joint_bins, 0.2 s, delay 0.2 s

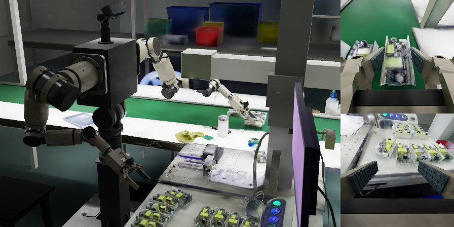R joints 64 -108 60 109 -67 -45 -139, 336 -366 39, 84 -17 -51, -14 -99 9, 76. L joints -103 -63 112 -91 -8 46 -28, 627 552 16, 76 0 -65, 0 -100 0, 49. Camera 898 -1615 833, -32 88 -34, 94 34 0

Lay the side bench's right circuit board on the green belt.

135 124 121 125 125 115 132 255 128 128 128 128 128 128 128 19
